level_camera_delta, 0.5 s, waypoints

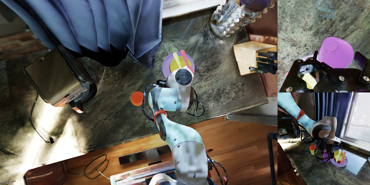R 171 1227 123, -2 100 0, -99 -2 13, 88. Camera 1300, 0 100 7, 100 0 0

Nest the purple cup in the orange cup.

R502502498500499497448
